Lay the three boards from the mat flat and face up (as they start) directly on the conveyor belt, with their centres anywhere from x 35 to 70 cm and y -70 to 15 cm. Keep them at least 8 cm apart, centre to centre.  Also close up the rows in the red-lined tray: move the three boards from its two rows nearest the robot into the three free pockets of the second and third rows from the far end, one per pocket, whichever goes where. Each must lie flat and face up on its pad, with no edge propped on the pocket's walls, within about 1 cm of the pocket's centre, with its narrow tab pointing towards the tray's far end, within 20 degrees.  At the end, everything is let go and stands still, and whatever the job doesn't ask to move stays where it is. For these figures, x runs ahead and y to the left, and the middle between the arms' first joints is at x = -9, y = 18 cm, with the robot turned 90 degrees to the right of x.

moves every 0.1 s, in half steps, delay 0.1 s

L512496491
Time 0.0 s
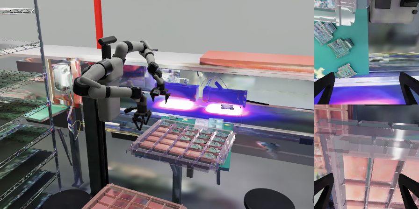C520 R476679633502600497535502594089e402605597 L502672720495600502406494533089e473585788

L522492485
L548484467506498498500
L564478453508498499500
L587468436509500497500e561500422
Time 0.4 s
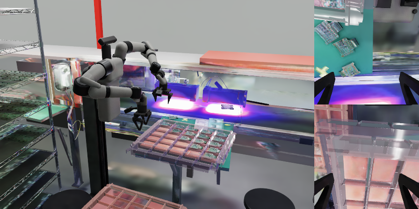C520 R476679633502600497535502594089e402605597 L508671717493600505405492531089e477586783

L598464430513500495500e560494408
L598462425515500494500
L592464421516500496500
L597462422515498494500
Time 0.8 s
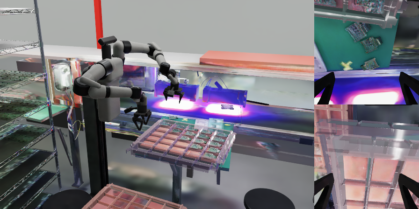C520 R476679633502600497535502594089e402605597 L527665705494599515404490528089e488586766

L598460419513500495500
L582466427509502497500e515484384
L570470436508502497500e502484390
L548476452506502498500
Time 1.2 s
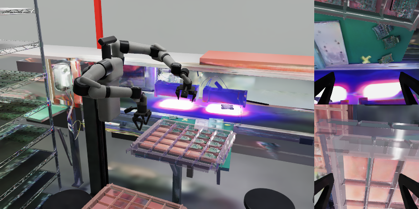C520 R476679633502600497535502594089e402605597 L547658691495597523403490524089e494585744

L530486465
L513494482
L508496497e494492485
Le497492491
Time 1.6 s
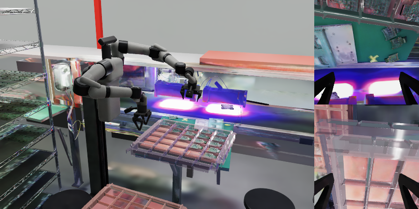C520 R476679633502600497535502594089e402605597 L552656686495597525404489524089e494584734

L504496500
L503496497
L503498497
hold
hold
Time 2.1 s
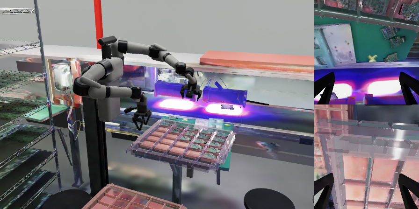C520 R476679633502600497535502594089e402605597 L552656686495597526404489525089e493584734

hold
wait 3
L501504497e502506499
L499516485496498500500e509522501
L498534471489494500500e516546503
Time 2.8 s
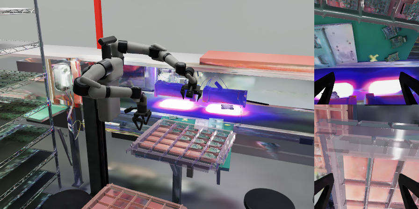C520 R476679633502600497535502594089e402605597 L553655685497597525404491525089e494585733

L492556462484490502500e522570507
L494566462479484501500e521590511
L503568467477476500500e518606515
L515568482472468500500e511618517
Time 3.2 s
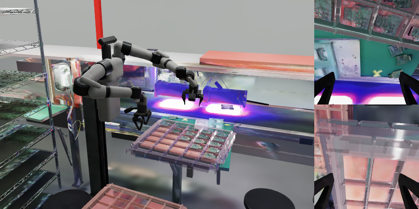C520 R476679633502600497535502594089e402605597 L555663678499599512402497517089e497598735

L518574504472458500500e502624523
L524576531474450499500e490626525
L526580559477444500500e480622527
L523582579483442500500e471614526
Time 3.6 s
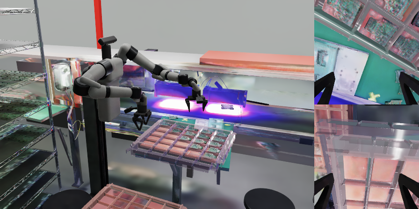C520 R476679633502600497535502594089e402605597 L563674680505600492401504486089e497621739

L517580592487444500500e466600523
L504574586490452502500e465584520
L499558571494462500500e470562516
L493538545496478501500e480538510
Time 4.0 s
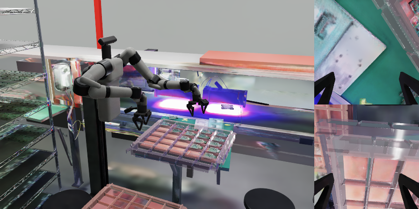C520 R476679633502600497535502594089e402605597 L568687698511599487413504451089e492639743

L493516515498492501500e491516503
L497504503
hold
hold
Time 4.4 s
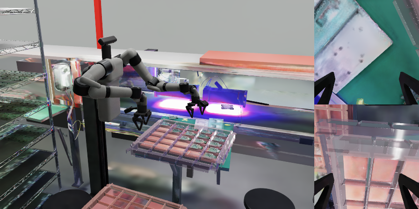C520 R476679633502600497535502594089e402605597 L567690701512598487416503446089e490643744

hold
hold
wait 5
L483502506497502499490
L467502508492504496490
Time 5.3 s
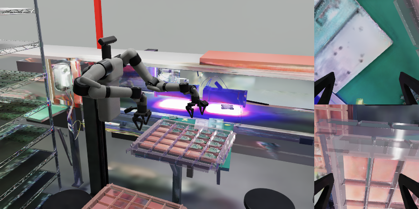C520 R476679633502600497535502594089e402605597 L567690701513598486416503445086e488644746

L432512523482514492500
L402522530470522488500e398586610
L379534541458530486500e343606605
L366538541451536484500
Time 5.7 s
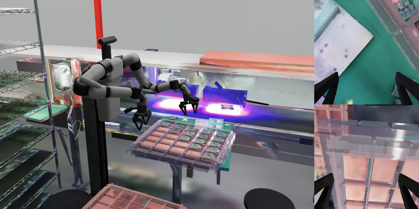C520 R476679633502600497535502594089e402605597 L551688706521590461410502457078e468659760

L359548533453536488500
L356554521453532494500
L401558509468520501500e370524501
L444556506484508502500e431502509
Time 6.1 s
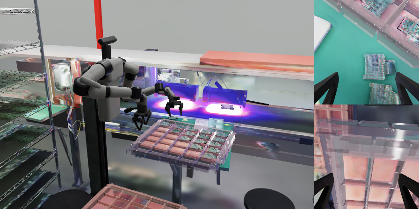C520 R476679633502600497535502594089e402605597 L529695712517574435403501475078e437673766

L480536497495504498500
L492530503
L499514496
L499506496
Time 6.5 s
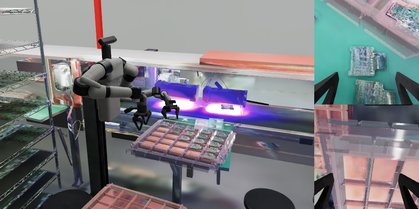C520 R476679633502600497535502594089e402605597 L525701713517571432403500477078e429673767

L498504494
L498504494
L500504494
L498504494
L499502496
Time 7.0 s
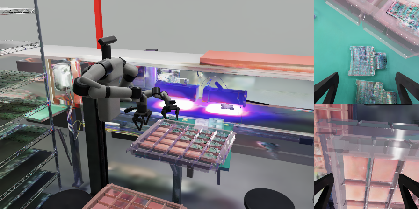C520 R476679633502600497535502594089e402605597 L525702713516571432403500477078e429673767

hold
hold
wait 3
L500510489
L502522478
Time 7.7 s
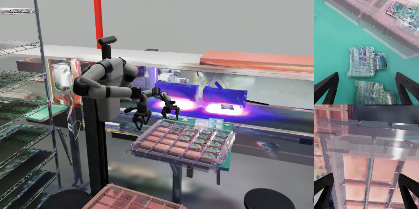C520 R476679633502600497535502594089e402605597 L525703712516571431403500477078e429673767

L505530475
L511530477
L513520482
L508512488
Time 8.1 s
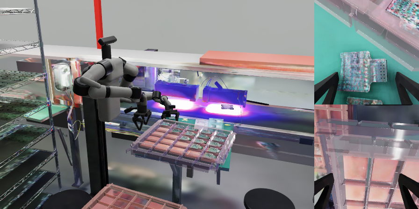C520 R476679633502600497535502594089e402605597 L525709706515571431402500478078e430674765

L506508498
L503506501
L506500504
L506500504
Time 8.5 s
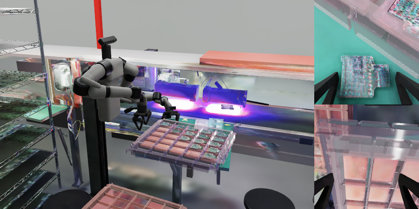C520 R476679633502600497535502594089e402605597 L525710705515571431402500478078e430674765

L504500505
L503500503
L503500503
L503500503
hold
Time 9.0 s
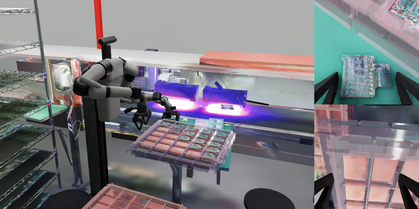C520 R476679633502600497535502594089e402605597 L525710705516571431402500478078e430674765

hold
hold
L500500500498500501477
L500500500498500501477
L499502498499500503489
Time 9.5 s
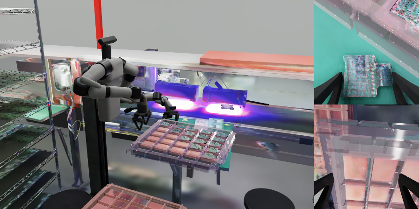C520 R476679633502600497535502594089e402605597 L525710705516571431402500478066e431674765

L497502499501500502490
L500500500500500500490
L500500500500502500491
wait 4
L501486502
L501472502
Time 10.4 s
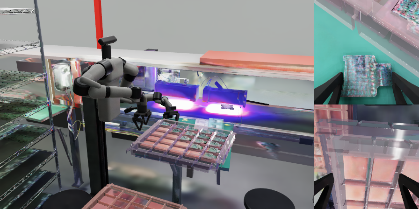C520 R476679633502600497535502594089e402605597 L526710705516571431402500478066e431674765

L512464526500494500490
L525460550499488498490
L539474582499474498490
L542488595497466499490
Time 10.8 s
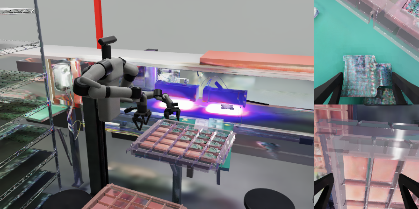C520 R476679633502600497535502594089e402605597 L530705714520572433404500471066e431674765

L546498607498456501490
L545506609499450503490
L547504610498446501490
L550500612497446499490
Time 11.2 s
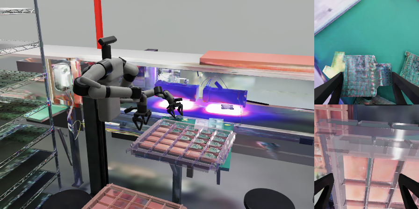C520 R476679633502600497535502594089e402605597 L540705740543572445421500438066e431675761

L554494610499450496490
L555494610499454498490
L551502603499462498490
L548506595499470498490
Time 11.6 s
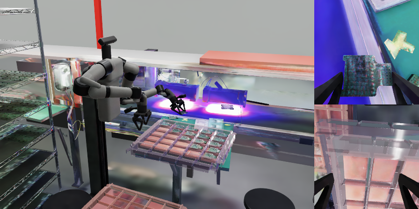C520 R476679633502600497535502594089e402605597 L549706760557571460443499418066e436676756

L531518561499484498490
L522522530500494496490
L512520508
L504514500
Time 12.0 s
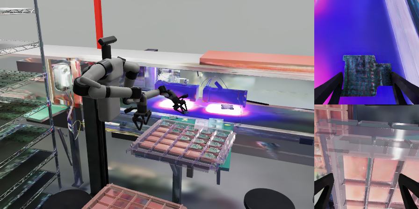C520 R476679633502600497535502594089e402605597 L554712772561572467453499412066e442675756

L505502496
hold
hold
hold
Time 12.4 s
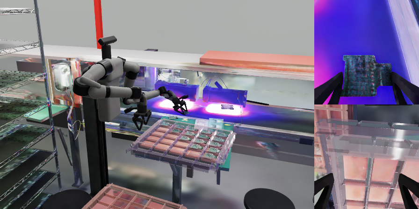C520 R476679633502600497535502594089e402605597 L555712772562571467453500412066e442675755

L500500500500500500516
L500500500500500500516
L500500500500500500512
hold
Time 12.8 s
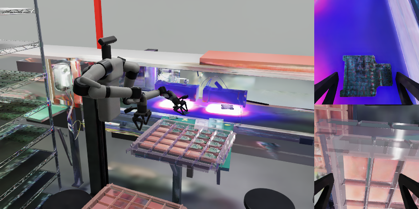C520 R476679633502600497535502594089e402605597 L555712772562571467453500412079e442675755

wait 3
L500484500
L500468500
L489452481503510503500
L475446460505520509500
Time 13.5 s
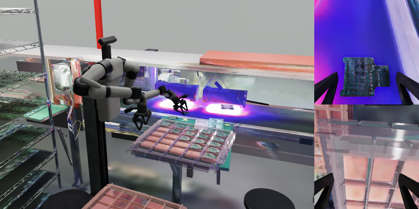C520 R476679633502600497535502594089e402605597 L555708771562571466453499412080e441675756

L451462431512538515500
L432482408517550522500
L424494404524558523500
L429492411527560522500
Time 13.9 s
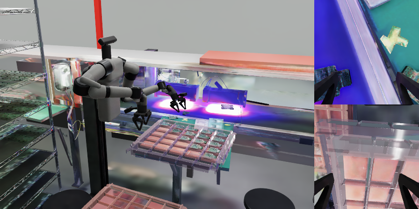C520 R476679633502600497535502594089e402605597 L543701753539582457426500433080e439671768

L429490413530560519500
L431488412532560516500
L430490409530556512500e553428581
L434486407529554509500e577416570
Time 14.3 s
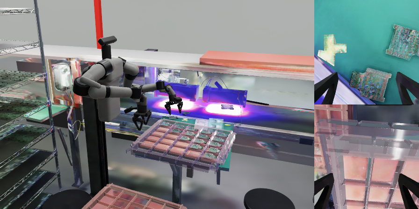C520 R476679633502600497535502594089e402605597 L530701736513592463407499464080e442663781

L451490426522540501500
L471500451516524496500
L489512476508510497500
L499514492e515484507
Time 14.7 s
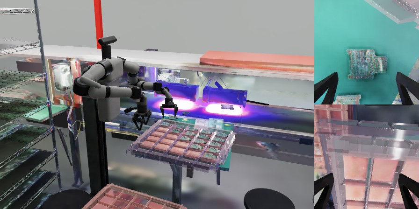C520 R476679633502600497535502594089e402605597 L519702721501596473401498489080e453653789

L508508504e511486507
hold
hold
hold
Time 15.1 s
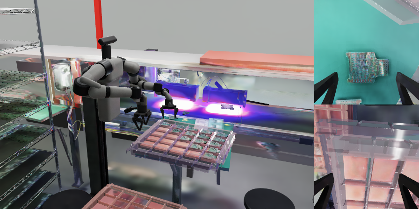C520 R476679633502600497535502594089e402605597 L520704721503597474401500489080e454651789

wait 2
L497508499
L497520497
L497530497
L497534499500498500500
L500526500
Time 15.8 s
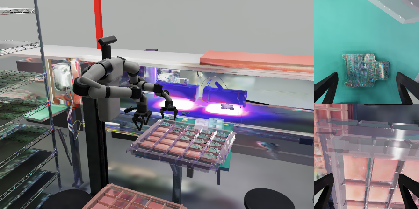C520 R476679633502600497535502594089e402605597 L520708721503597474401500488080e454652789

L498522501
L501512502
L498508501
L498504501
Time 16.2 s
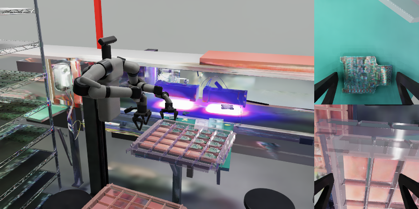C520 R476679633502600497535502594089e402605597 L520710721502597474401499488080e453654788

L501504502
L501504502
hold
hold
hold
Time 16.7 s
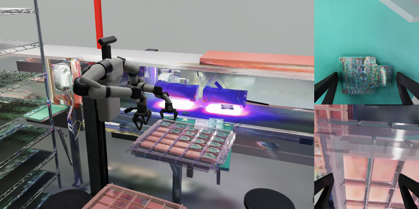C520 R476679633502600497535502594089e402605597 L519711721502597474401499488080e453654788

hold
hold
L500500500500500500475
L500500500500500500475
L500500500500500500488
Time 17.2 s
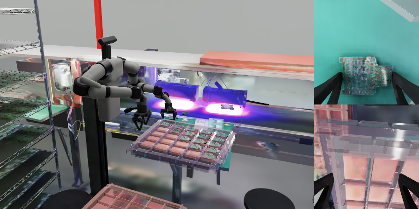C520 R476679633502600497535502594089e402605597 L519711721502597474401499488067e453654788

L500500500500500500490
L500500500500500500490
L500500500500500500490
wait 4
L500486500
L501472502
L507462531500490500490
L513464559500480500490
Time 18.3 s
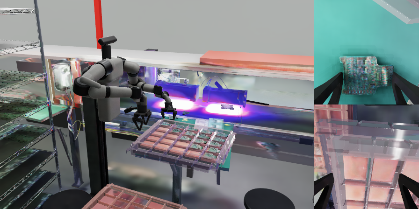C520 R476679633502600497535502594089e402605597 L521706723505596474401501486066e451654789

L511488592501462502490
L505504607498448507490
L510510614498436507490
L512510608496434506490
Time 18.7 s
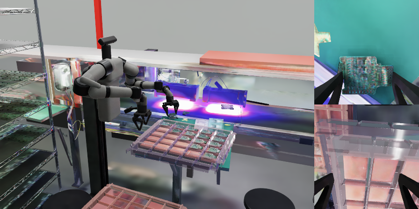C520 R476679633502600497535502594089e402605597 L527704745514597479412503452066e444655790

L516508611495434504490
L520506616496434501490
L519510608496444501490
L523512602498454501490
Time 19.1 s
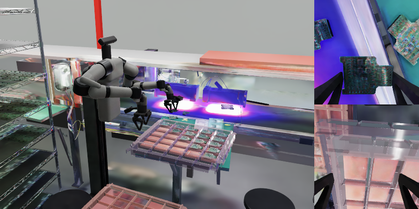C520 R476679633502600497535502594089e402605597 L530706767520597485438501422066e441659787

L521520567499474498490
L516528537499490498490
L508524510
L506516500
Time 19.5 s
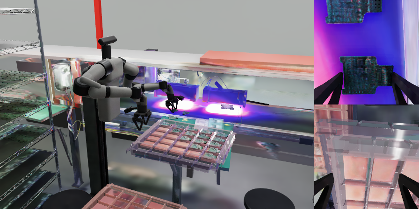C520 R476679633502600497535502594089e402605597 L532711780522597488452500412066e440662783

L508504493
L506498493
L502498495
L502498495
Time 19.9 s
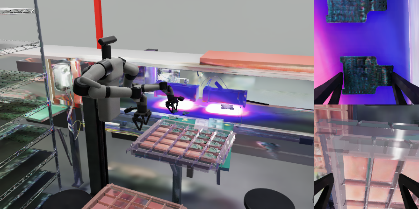C520 R476679633502600497535502594089e402605597 L533713780522597488453500412066e440663782

L504498494
L502498495
L503498497
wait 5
L500500500500500500516
L499502498500500500516
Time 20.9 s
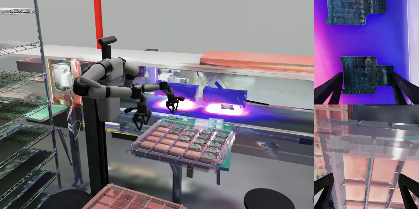C520 R476679633502600497535502594089e402605597 L533712780523597488452500412067e441663782

L499500498500500500512
hold
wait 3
L500486500
L501472502
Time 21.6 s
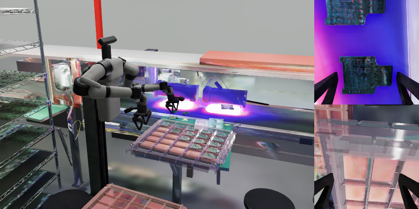C520 R476679633502600497535502594089e402605597 L533712780522597488452500412080e441663783

L498456482500514500500
L496446465500528500500
L490460440500548500500
L488478428501560502500
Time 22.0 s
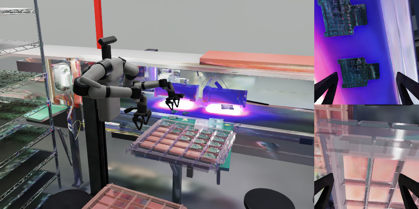C520 R476679633502600497535502594089e402605597 L534702773521596484437501423080e442658788

L486490422499564503500
L487490426501566502500
L483496419500564504500e518460532
L484498416500562504500e531454531
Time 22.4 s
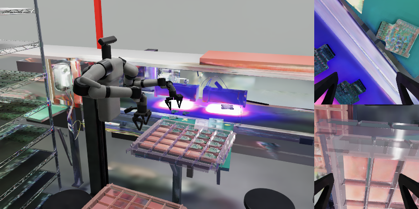C520 R476679633502600497535502594089e402605597 L532700756511596475409500459080e443654792

L492504433502548499500
L496508442501534497500
L498514467500518500500
L502516489501506497500e514486508
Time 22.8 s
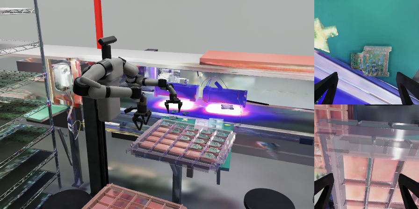C520 R476679633502600497535502594089e402605597 L529702745503597474401499483080e447649795

L506508500e509488507
L499506503
hold
hold
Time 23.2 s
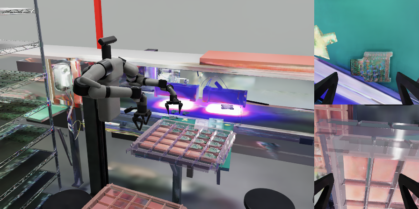C520 R476679633502600497535502594089e402605597 L530703744505597475401501485080e449648795

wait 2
L496512500
L494522496
L494530496
L497532497
L502524499
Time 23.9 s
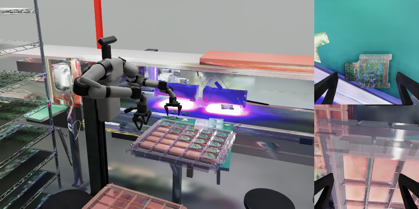C520 R476679633502600497535502594089e402605597 L529708744503597475401499485080e448648795

L504514500
L507504502
L504500500
hold
